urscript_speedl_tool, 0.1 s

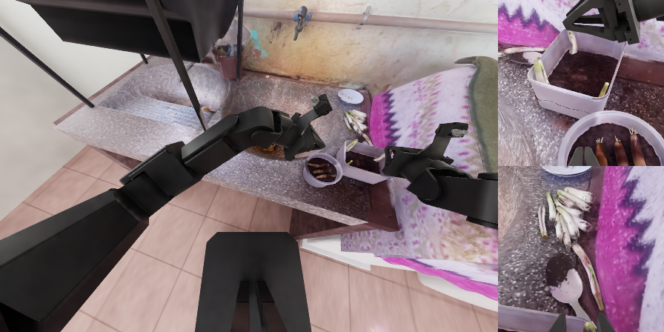R 406 316 236, 21 41 89, 98 -4 -21, 17. L 183 283 224, 93 38 -2, -2 0 -100, 1. Base. Camera 398, 0 87 50, 100 0 0

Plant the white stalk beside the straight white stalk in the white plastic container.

speedl(in_tool([-0.008, -0.001, -0.001, 0.01, -0.03, 0.00]), a=5) # right
rq_move(207) # right
speedl(in_tool([0.000, 0.000, 0.000, 0.00, 0.00, 0.00]), a=5) # left
rq_move(252) # left
set_base([0.000, 0.000, 0.00])
